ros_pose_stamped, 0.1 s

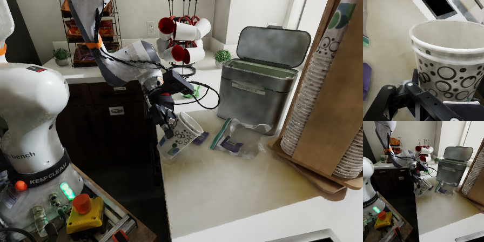R 271 -247 70, -43 -80 -41, -77 9 63, 75. Camera -80 -517 419, 68 49 -55, 59 -81 0
pose: {position: {x: 0.2708, y: -0.2475, z: 0.0702}, orientation: {x: 0.668, y: -0.509, z: 0.086, w: 0.536}}
gripper: {position: 0.0748}

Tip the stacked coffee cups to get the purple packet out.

pose: {position: {x: 0.2649, y: -0.2480, z: 0.0780}, orientation: {x: 0.536, y: -0.639, z: 0.210, w: 0.509}}
gripper: {position: 0.0742}
